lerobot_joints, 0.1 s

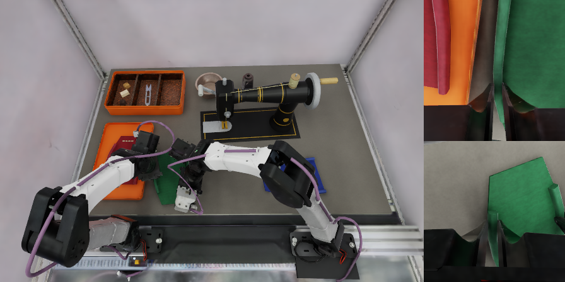R joints 62 127 95 -45 -25 -109, 183 144 21, -31 38 -87, 16 92 35, 13. L joints -16 74 34 -31 -11 -27, 221 261 24, 36 10 -93, 24 -97 -1, 10. Camera -100 10 858, 49 4 -87, 2 -100 -4
{"right_j1.pos": 62.5, "right_j2.pos": 126.6, "right_j3.pos": 94.5, "right_j4.pos": -45.1, "right_j5.pos": -25.4, "right_j6.pos": -109.0, "right_grip.pos": 14, "left_j1.pos": -15.9, "left_j2.pos": 73.6, "left_j3.pos": 34.4, "left_j4.pos": -31.2, "left_j5.pos": -11.0, "left_j6.pos": -27.5, "left_grip.pos": 11}

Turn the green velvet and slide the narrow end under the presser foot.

{"right_j1.pos": 62.7, "right_j2.pos": 119.7, "right_j3.pos": 84.9, "right_j4.pos": -36.8, "right_j5.pos": -22.8, "right_j6.pos": -98.5, "right_grip.pos": 1, "left_j1.pos": -21.5, "left_j2.pos": 76.1, "left_j3.pos": 37.9, "left_j4.pos": -31.5, "left_j5.pos": -10.1, "left_j6.pos": -25.5, "left_grip.pos": 0}
